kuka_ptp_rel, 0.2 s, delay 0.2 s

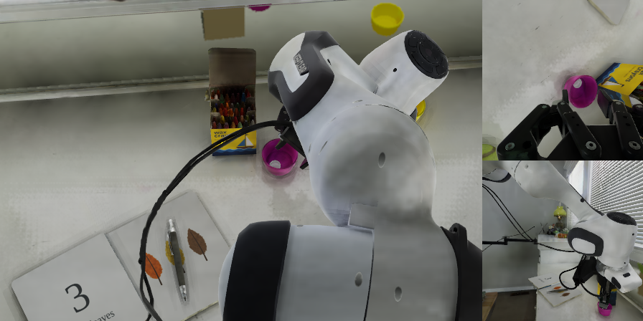R joints -20 25 2 -112 36 136 -5, 616 -120 73, 18 38 -91, 58 70 41, 45. Camera 8 50 1149, 49 -7 -87, -14 -99 0

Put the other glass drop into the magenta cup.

PTP_REL {A1 0.11, A2 -2.56, A3 -0.29, A4 -3.63, A5 -4.03, A6 1.04, A7 -4.13}
GRIP(44.4)
